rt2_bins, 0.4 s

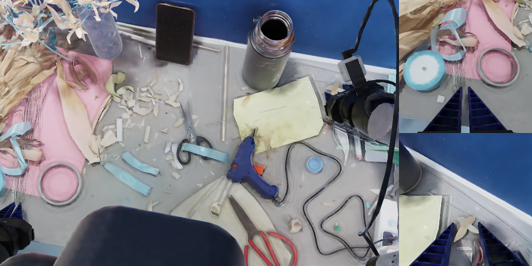R 521 -290 9, 51 34 -79, 55 -83 0, 42. L 153 320 48, 67 8 -74, 12 -99 0, 12. Camera 122 -60 1151, 22 4 -98, 18 -98 0

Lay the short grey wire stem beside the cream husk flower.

0 125 128 143 128 128 128 151 120 127 114 128 128 128 225
